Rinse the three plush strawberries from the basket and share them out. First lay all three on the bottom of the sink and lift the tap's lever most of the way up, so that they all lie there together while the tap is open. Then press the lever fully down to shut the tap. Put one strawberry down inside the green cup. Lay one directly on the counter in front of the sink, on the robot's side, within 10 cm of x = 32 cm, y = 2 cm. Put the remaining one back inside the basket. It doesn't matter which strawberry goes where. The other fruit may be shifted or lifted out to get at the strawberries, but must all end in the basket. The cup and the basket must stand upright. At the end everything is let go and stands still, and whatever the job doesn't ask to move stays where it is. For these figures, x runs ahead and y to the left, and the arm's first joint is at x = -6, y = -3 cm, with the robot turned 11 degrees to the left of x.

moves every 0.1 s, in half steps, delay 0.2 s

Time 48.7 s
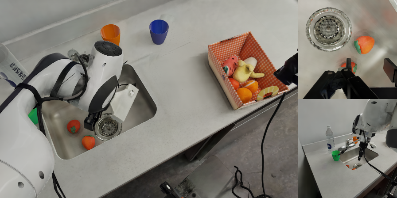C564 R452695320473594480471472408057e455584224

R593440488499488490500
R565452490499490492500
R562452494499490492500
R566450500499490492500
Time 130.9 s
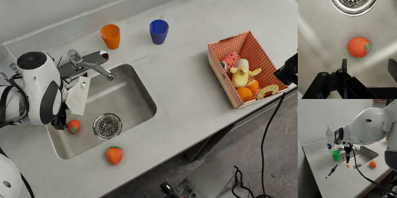C564 R424704328495600496494496400070e451594222

R497508504
hold
hold
R500494500
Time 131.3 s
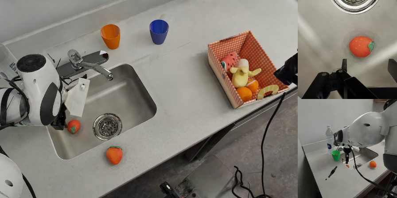C564 R423707329496600497492496400070e451596222

R502494498
R502494498
R502494498
R502494498
R502494498
R500496498
R499496496
R499496496
R499496496
R499498496
R499498494
R499498494
R499498494
R503528494
R507554491
R509574491
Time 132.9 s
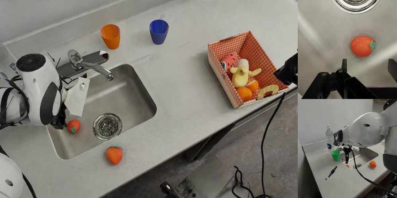C564 R423707329495600497491497400070e451596223

R512566500
R513566508503496496500
R512560515505496495500
R508558515506494497500
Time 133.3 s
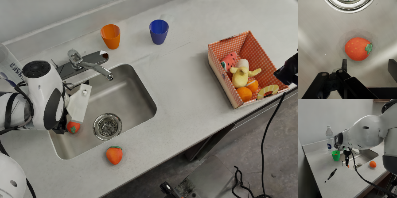C564 R423713326494600495490494401070e451598223

R504556518506494497500
R502552518506494497500
R503548520505494495500
R501546520503494496500
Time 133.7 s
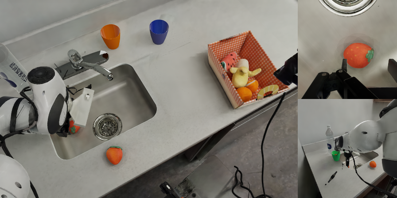C564 R423718325494600495489495401070e451600223

R501544520504494498500
R501544520504496498500
R503540520504496498500
R505536520504494498500
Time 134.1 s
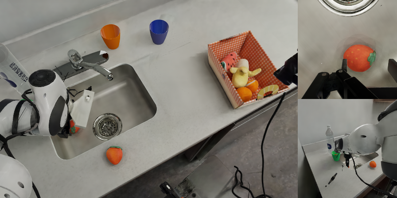C564 R423722325494600495490495401070e451602224

R504530518506494497500
R504526518506494497500
R504526518506494497500
R504524516503494496500
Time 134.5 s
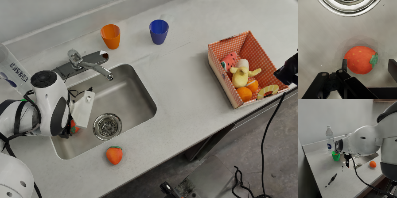C564 R423723326494600495490495401070e451604225

R504524514503496496500
R504518512
R501510508
R499502504
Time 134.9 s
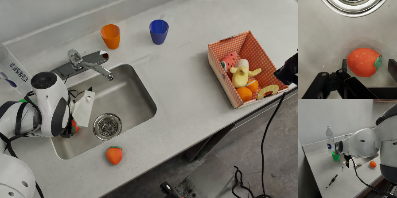C564 R424726327495600497491496400070e450606225

R498494500
R498492500
R500492498
R500492498
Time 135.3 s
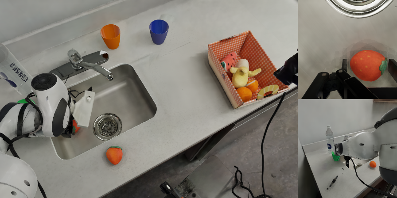C564 R424727328496600498492497400070e450608226

R500492498
R499494496
R499494496
R499496494
R499496494
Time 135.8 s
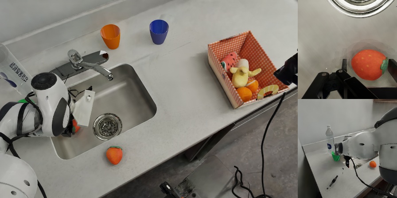C564 R424727328496600498492498400070e451608226

R499496494
R499496494
R499496494
R501498494
R503498494
R503500494
R503500494
R503500496
R501500496
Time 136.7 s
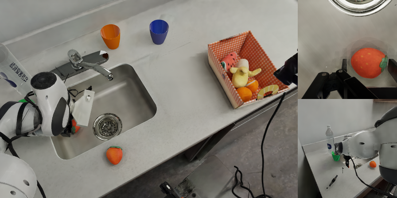C564 R423726328496600498492497400070e451607226

hold
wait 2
R502500498500500500460
R502500498500500500460
R502500500500500500460
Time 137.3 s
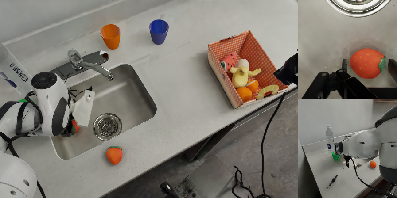C564 R423726328496600497491497400069e451607226

R500500500500500500460
R500500500500498500460
R500500500500498500460
R500500502500498500460
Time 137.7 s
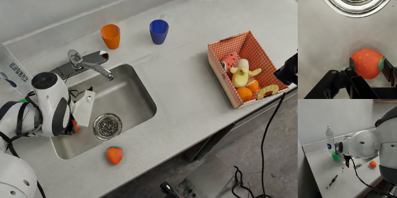C564 R424726328496600497491496400048e451607226

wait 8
R502468502
R504436503
R506392503502502498490
R512358500
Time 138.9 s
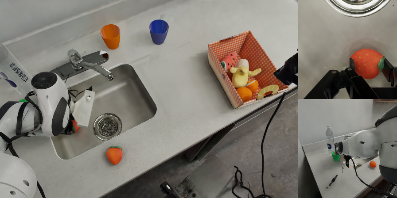C564 R423725328495600497492497400048e451606226

R518340496501510490490
R523334493502516484490
R534338496501522480490
R540344499503524477490
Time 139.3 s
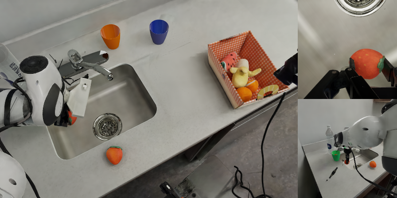C564 R424709330497600498492498400048e451598223

R555354505505524477490
R564358510507524477490
R574366515507524477490
R581370518507524477490
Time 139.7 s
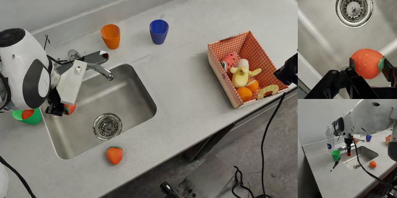C564 R432682331507600498483500402048e453587219

R589378521509524477490
R596384524509524477490e503488496
R604394525509524477490e502494502
R610402528509522477490
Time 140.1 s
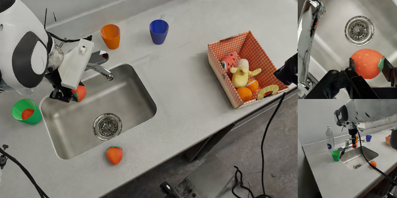C564 R446664335518598499473504404048e454582218

R603422529509520477490
R593438530509518479490
R582448530510516481490
R558460525508512483490
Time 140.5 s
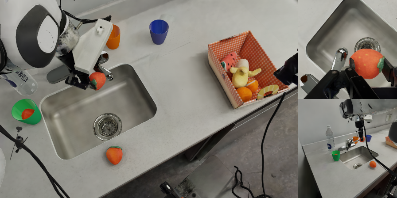C564 R462651337526596498466507406048e455580219

R558462525508512483490
R564462526510510481490
R574460529509512479490
R560464527510510483490
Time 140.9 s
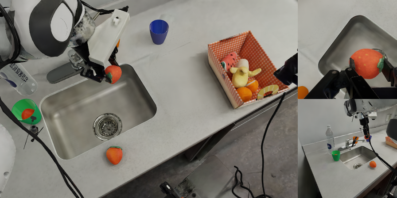C564 R475646340532595497460510409048e456579222

R564466530510510481490
R571468531509508479490e488540520
R581466534509510477490e489544524
R567470532509506479490
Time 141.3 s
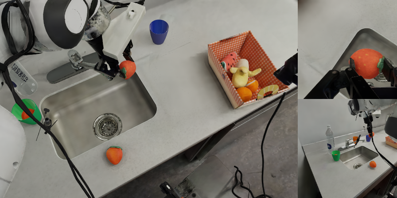C564 R486642342536593496455513412048e457579225

R573472531509506477490
R576474531509506475490
R587472533511506472490
R571474531511504474490
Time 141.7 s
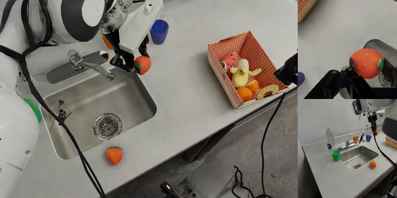C564 R497640344539592494451515414048e457580229

R575476537511504474490
R579476538511504472490
R590476539511504472490
R573476537509502475490
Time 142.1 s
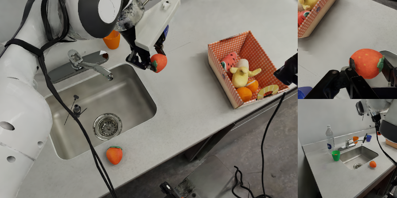C564 R509639346543590492447518417048e458582233

R577478536509500479490
R579478536510496481490
R589480537508496483490e498544533
R573480533508496483490e497542527
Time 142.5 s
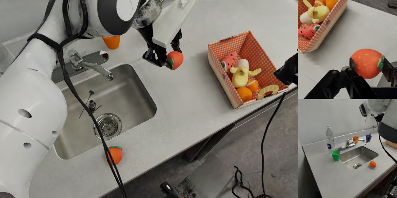C564 R520639348547588491445521419048e459583238

R575482535508496485490
R578486538508494485490
R584488540508494485490
R567490538508494487490
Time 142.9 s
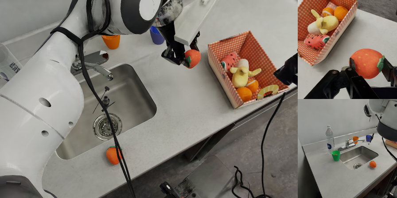C564 R533639349548587491445522420048e460584242

R570494539508494487490
R572498539509494489490
R580502540509494489490
R565500538509496491490
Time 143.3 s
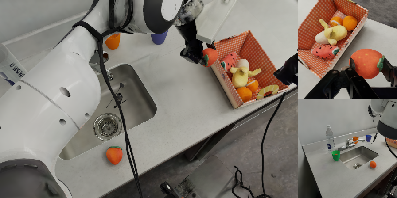C564 R545639350550586491445523419047e463584247

R569502537509496491490
R572504539509494491490e511540539
R581506538509494489490e514540543
R565502536509494489490
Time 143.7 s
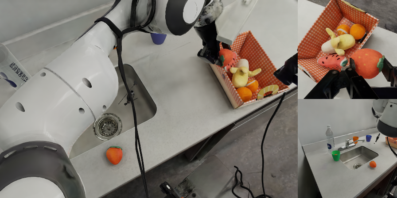C564 R557641351549586491445523420047e466584252

R571506533509494489490
R575508533507494489490
R583512532506494487490
R569506532506496487490
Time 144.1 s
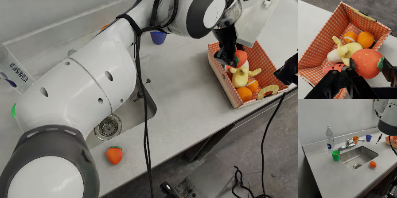C564 R568643351549587492445523419047e469585257

R570510527507496489490
R573514523507496489490
R577518520507494489490
R567516520507494489490
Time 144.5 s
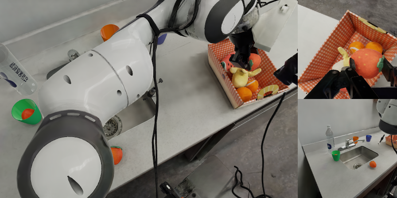C564 R579646351549587491445523420047e473585262

R555520517507494489490
R541520519507496489490
R531520518506496487490e494550513
R525518519506494487490e491550511
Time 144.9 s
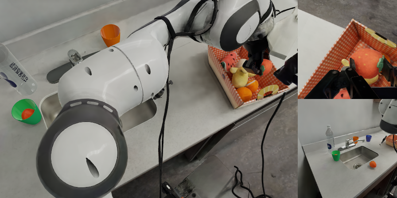C564 R589651349549587492445523420047e476586266

R525512521506494487490
R525506521506494485490
R525504523506496487490
R523502525504496487490
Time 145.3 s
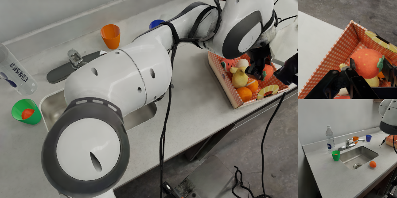C564 R592656347548587492445523420047e476588267

R523502525504496487490
R523502525504494487490
R520498528506494487490
R516494528506494487490
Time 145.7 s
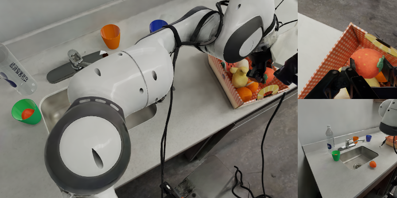C564 R593658346549587492445523420047e477589267

R512490529506496487490
R510488529506496487490
R510488529506496487490
R509490525503496490490
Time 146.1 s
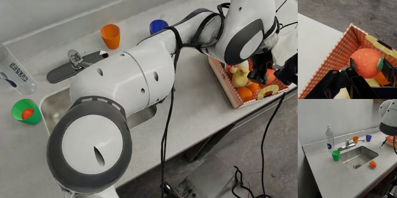C564 R594659346549587493446524420047e477590268

R505490520501496492490
R502492514499498494490
R501492508
R500496502
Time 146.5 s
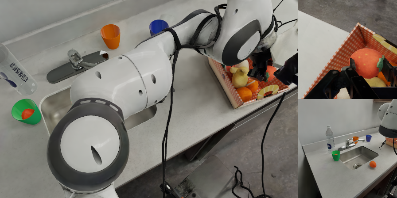C564 R596658349553585495448528419047e476592268

hold
R496500497
R496500497
R496502497
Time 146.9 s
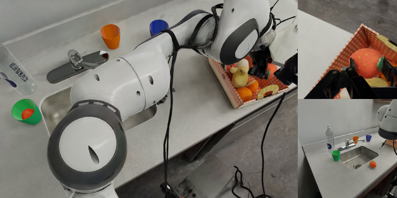C564 R596657350555583496450529419047e476595268

R496502497
R496502499
R496502499
hold
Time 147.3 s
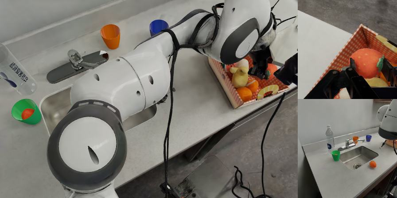C564 R596657350554584495449528419047e476594268

hold
R506530499
R516558500
R524578499500502502490
R530570500
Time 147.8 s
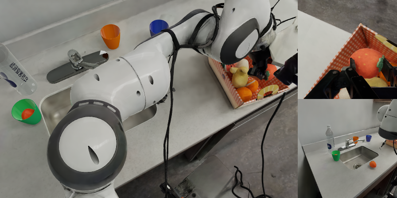C564 R596658350554584495448528419047e476595269

R534562502
R533552506
R529546508501498494490
R527542509501498492490
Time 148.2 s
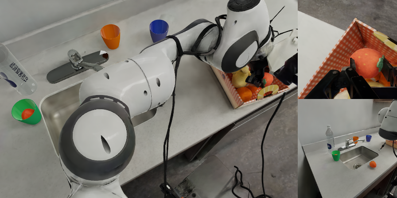C564 R598668348551586494446526420047e478596271

R527536507501498492490
R527530507501498492490e512520513
R527528507501498492490e512518513
R525528507501498492490
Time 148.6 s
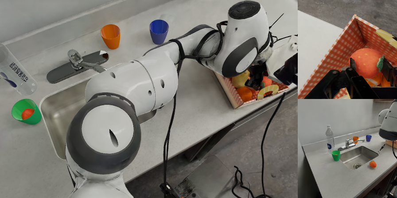C564 R599674348550586494446526420047e480597272

R523528505499498494490
R521532503
R519532504
R515532504
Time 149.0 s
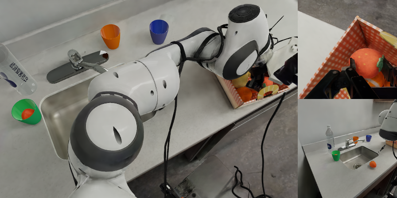C564 R601675349552585495447528420046e480598273

R512532502
R510532503
R510530503
R508530503
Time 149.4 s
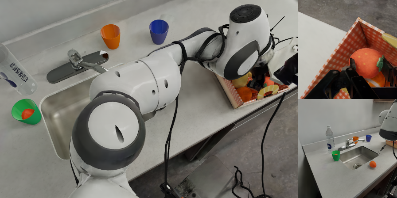C564 R602675349552585495446528420046e481598274

R508530503
R508530503
R504514501498498496514
R500498500498498496514
R486460502498498496514
R474424501498498496509
R460390503
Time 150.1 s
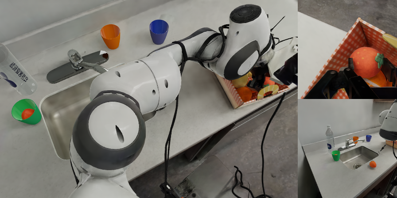C564 R602675349552585495447528420056e481598273

R452372502
R446368517
R446368533
R461410529
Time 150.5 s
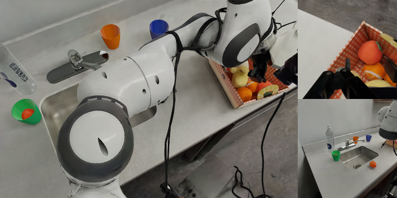C564 R597659351554584496449529419060e478595270

R480450519
R495484505
R503500496
R504504498
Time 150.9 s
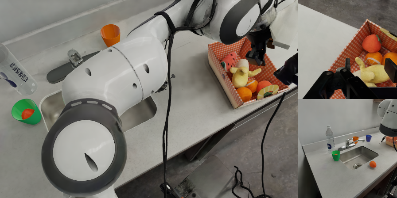C564 R591645356553585497449529419060e477590268

R500506502
R499502506
R499500506
R499498504
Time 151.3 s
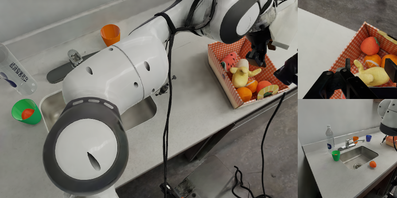C564 R591646355554584494448528419060e477589268

hold
hold
hold
hold
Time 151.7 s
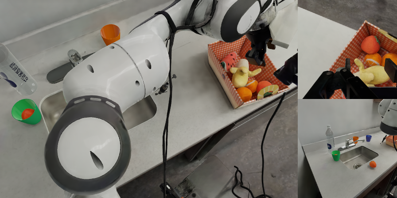C564 R591645355553585494447528420060e478589268

hold
hold
hold
hold
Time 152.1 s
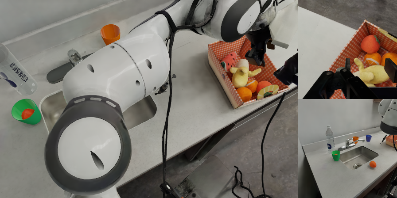C564 R591646355553585494447527420060e478588268

hold
hold
hold
hold
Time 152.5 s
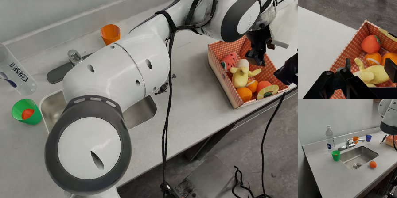C564 R591645356553585495448528420060e478588268

hold
hold
hold
hold
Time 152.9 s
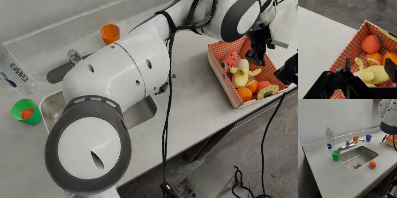C564 R591645356553585495448528420060e478588268

done
